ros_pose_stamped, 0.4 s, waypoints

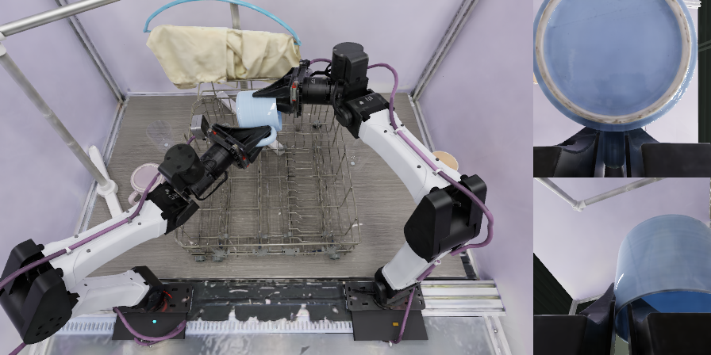R 350 10 398, 19 98 -10, -30 -4 -95, 9. L 288 4 354, 74 -66 12, -1 17 99, 15. Camera -112 -6 856, 50 1 -87, -1 -100 -1
right_pose: {position: {x: 0.3499, y: 0.0103, z: 0.3985}, orientation: {x: -0.719, y: 0.179, z: 0.032, w: 0.670}}
right_gripper: {position: 0.0089}
left_pose: {position: {x: 0.2879, y: 0.0041, z: 0.3540}, orientation: {x: 0.588, y: 0.308, z: 0.267, w: 0.699}}
left_gripper: {position: 0.0150}

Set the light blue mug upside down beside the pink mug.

right_pose: {position: {x: 0.3491, y: 0.0110, z: 0.3990}, orientation: {x: -0.720, y: 0.172, z: 0.030, w: 0.672}}
right_gripper: {position: 0.0445}
left_pose: {position: {x: 0.2883, y: 0.0041, z: 0.3533}, orientation: {x: 0.588, y: 0.309, z: 0.266, w: 0.699}}
left_gripper: {position: 0.0000}
